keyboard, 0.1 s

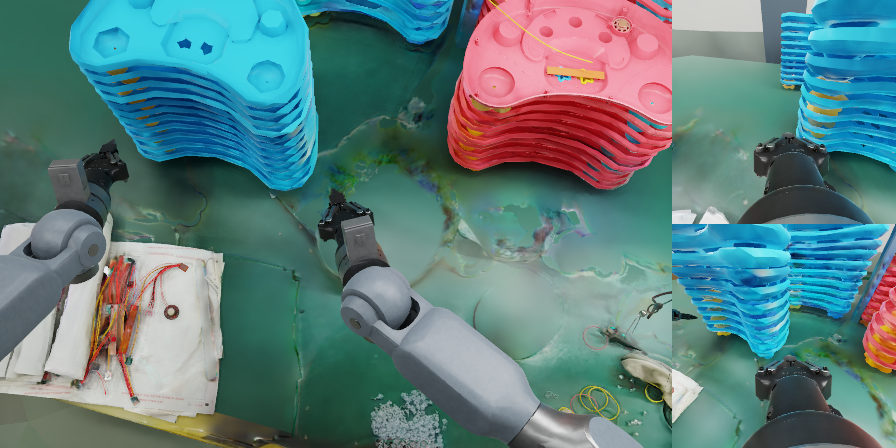R -5 1061 430, -21 57 79, 97 0 25, 0. L -402 1062 526, -5 57 82, 100 -1 7, 0. Camera 1139, 0 94 33, 100 0 0

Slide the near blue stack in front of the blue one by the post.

R> a1 L> d6 w2
